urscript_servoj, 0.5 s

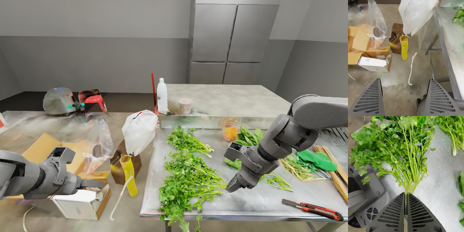R joints 65 -77 -127 -135 92 -62 -7, 381 -202 97, 14 21 -97, 80 -60 -1, 3. L joints 90 57 -44 -137 -124 67 62, 377 371 116, 50 1 -87, 1 -100 -1, 119. Base. Camera 41 26 636, 86 0 -51, 0 -100 1
servoj([1.1283, -1.3357, -2.2213, -2.3502, 1.6107, -1.0782, -0.1271]) # right
rq_move(248) # right
servoj([1.5663, 0.9887, -0.7603, -2.3836, -2.1694, 1.1614, 1.0831]) # left
rq_move(2) # left
set_base([0.000, 0.000, 0.0000])

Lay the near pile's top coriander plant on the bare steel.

servoj([1.1829, -1.4438, -2.3271, -2.3846, 2.0089, -0.9861, -0.6086]) # right
rq_move(253) # right
